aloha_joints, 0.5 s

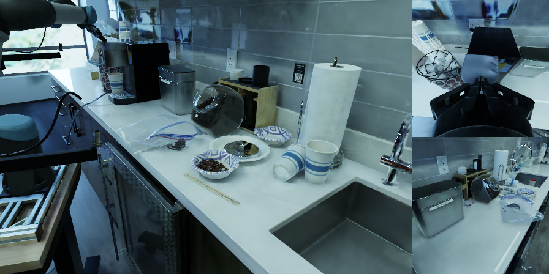R joints -105 -60 61 -125 -121 38, 208 780 350, 63 33 -71, 46 -89 -1, 1. Camera 391 -888 460, 22 89 -40, 97 -23 1
[-1.838, -1.043, 1.060, -2.186, -2.119, 0.658, 0.01]

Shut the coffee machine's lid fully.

[-1.827, -1.054, 1.055, -2.165, -2.124, 0.665, 0.48]
